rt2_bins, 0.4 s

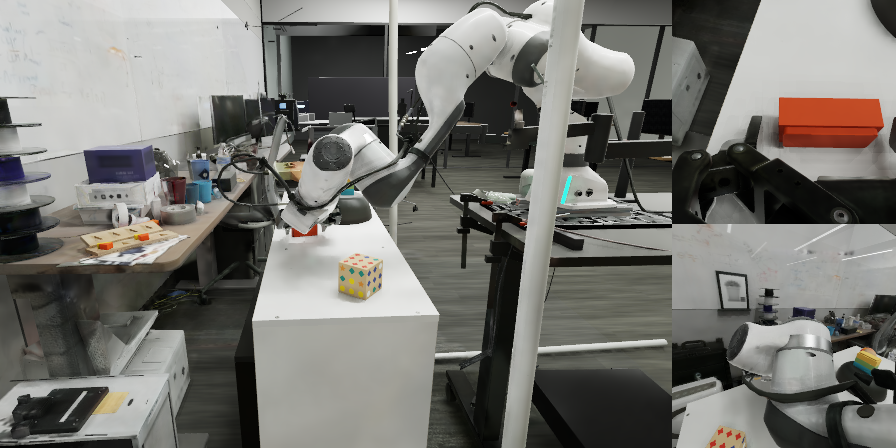R 699 143 17, 20 -74 -64, -97 -26 0, 89. Camera 641 1076 321, -2 -95 -30, -100 2 1

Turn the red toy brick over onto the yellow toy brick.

0 129 128 128 128 127 128 115
